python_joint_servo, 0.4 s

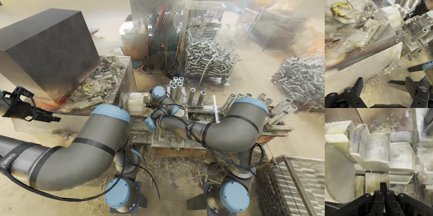R joints -39 -114 -97 -38 81 47, 578 150 1074, 37 17 -91, 6 -99 -16, 0. L joints -9 -88 -81 -120 67 112, 297 618 1327, 35 -38 -85, -50 -85 17, 88. Camera -62 65 1857, 64 1 -77, 3 -100 1
right.servo_j([-0.682, -1.983, -1.686, -0.671, 1.413, 0.821])
right.gripper.move(0.000)
left.servo_j([-0.157, -1.539, -1.414, -2.096, 1.168, 1.959])
left.gripper.move(0.088)

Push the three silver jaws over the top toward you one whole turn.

right.servo_j([-0.752, -2.001, -1.429, -0.988, 1.532, 0.789])
